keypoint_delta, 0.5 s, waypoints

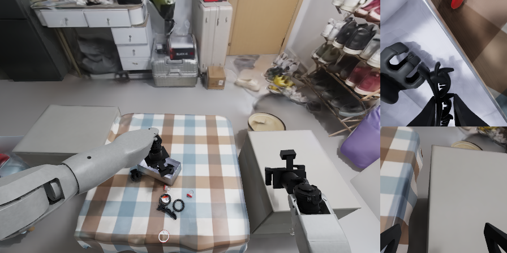R 354 642 378, 9 58 81, 99 -15 0, 90. L -141 788 472, 0 100 0, -86 0 -50, 19. Base. Camera 830, 1 73 68, 100 -2 0

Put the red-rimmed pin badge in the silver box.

R500499500499502500499502500 L500503500489500492516499507 B500500500
